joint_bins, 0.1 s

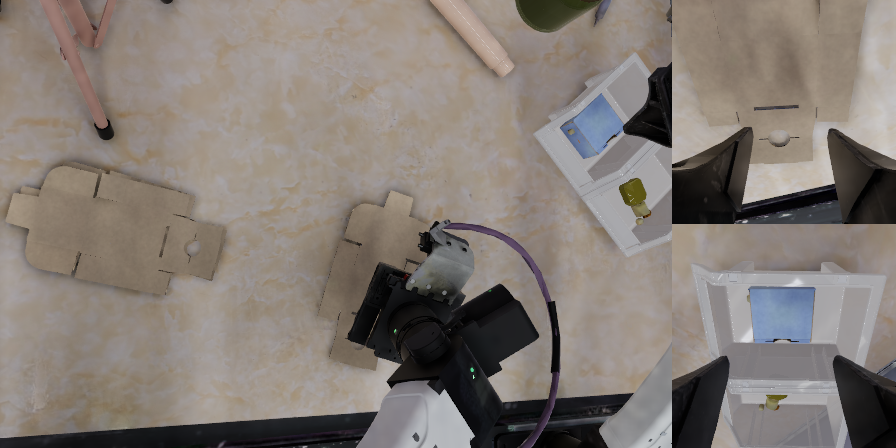R joints -11 145 159 -91 -17 -50, 495 -380 130, 26 25 -93, 65 -76 -2, 83. L joints -59 111 82 -47 -10 -38, 210 -22 49, 26 -11 -96, -34 -94 1, 61. Camera 302 199 703, 5 -24 -97, -1 -97 24

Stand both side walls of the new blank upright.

128 128 128 128 128 128 235 121 116 111 141 118 124 171
